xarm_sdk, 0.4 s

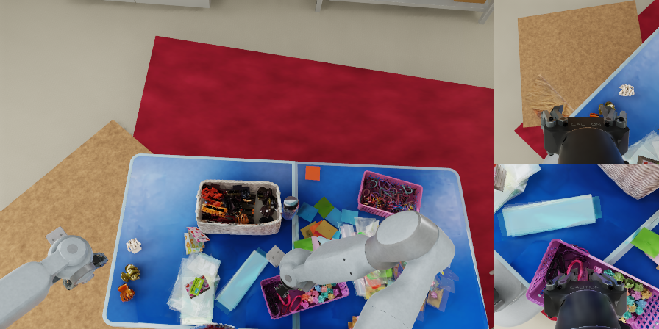R 312 -162 23, -1 0 -100, 75 -67 0, 18. L 283 414 166, 6 16 -98, 73 -68 -7, 80. Camera 50 -28 1434, 44 1 -90, 8 -100 2
right.set_servo_cartesian([311.8, -162.2, 23.0, -179.8, 0.2, 48.3])
right.set_gripper_position(149)
left.set_servo_cartesian([282.8, 413.9, 166.2, -176.0, -9.2, 46.2])
left.set_gripper_position(671)

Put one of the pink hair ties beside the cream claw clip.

right.set_servo_cartesian([311.5, -162.3, 17.7, -179.8, 0.3, 48.4])
right.set_gripper_position(143)
left.set_servo_cartesian([282.6, 413.6, 166.1, -176.0, -9.2, 46.2])
left.set_gripper_position(674)
